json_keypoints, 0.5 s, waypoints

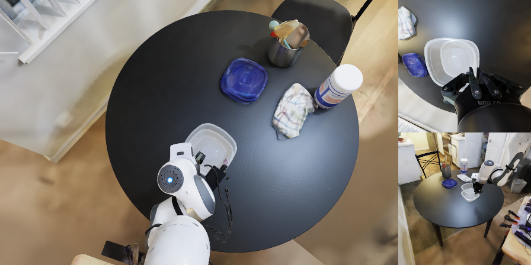R 545 26 131, 28 -10 -96, -90 32 -29, 14. Camera 390 -33 1206, 25 8 -96, 30 -95 0
{"arm": {"points": [511.9, 38.1, 245.3, 560.2, 21.0, 135.5, 529.7, 31.9, 125.6]}}

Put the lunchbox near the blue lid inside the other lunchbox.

{"arm": {"points": [507.5, 34.1, 214.7, 550.1, 21.1, 102.8, 531.9, 26.8, 97.0]}}
